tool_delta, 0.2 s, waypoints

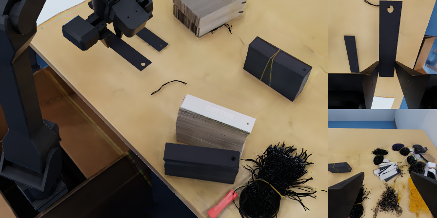R 328 427 220, 58 62 53, 69 -2 -73, 86. L -102 641 581, -1 100 0, -67 0 -74, 29. Camera 725, 0 84 54, 100 0 0

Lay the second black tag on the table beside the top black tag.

R500500500 L458483533500499502497
